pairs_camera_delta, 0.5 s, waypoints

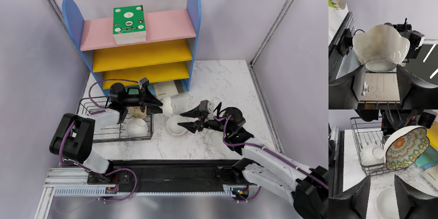R 75 41 690, -97 -21 14, 25 -88 41, 39. L -18 -12 718, 100 -2 -3, -3 -51 -86, 52. Camera 859, -3 -50 -87

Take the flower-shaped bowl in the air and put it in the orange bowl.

R: position x=-18 y=-9 z=+4 rotation rx=+1.2 ry=-4.1 rz=-5.4 grip=+1 | L: rotation rx=-0.1 ry=-0.7 rz=-0.5 grip=-12
